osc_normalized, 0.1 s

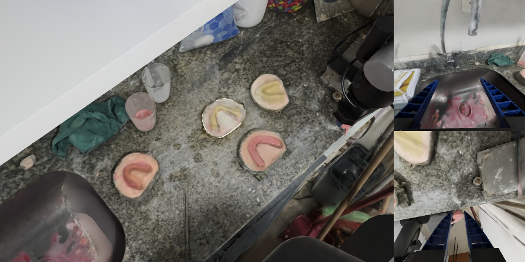R 220 -480 243, 5 -3 -100, -18 -98 2, 28. L 441 323 314, 94 -24 -25, -24 -97 1, 102. Camera 154 42 1093, 30 -26 -92, -66 -75 0

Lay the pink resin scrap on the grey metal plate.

[0.064, -0.145, 0.014, -0.049, -0.022, 0.067, 0.74, 0.000, 0.000, 0.000, 0.000, 0.000, 0.000, -1.00]
